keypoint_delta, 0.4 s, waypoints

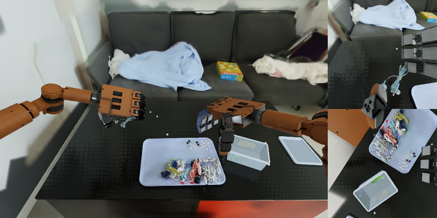R 223 472 399, 14 89 -44, -40 -36 -85, 114, tips -130 -32 146, -225 -161 110, -201 -193 108, -174 -219 95. L -214 500 581, -50 72 48, 61 -10 79, 69, tips -131 53 135, -168 137 124, -137 160 125, -109 183 116. Base. Camera 668, 0 61 79, 100 0 0

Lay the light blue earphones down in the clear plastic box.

R499500499502500501501501501t499499500i499500499m500500500r499499499 L500500500497501496503499504t500499501i500500500m500500500r499501500 B498490479
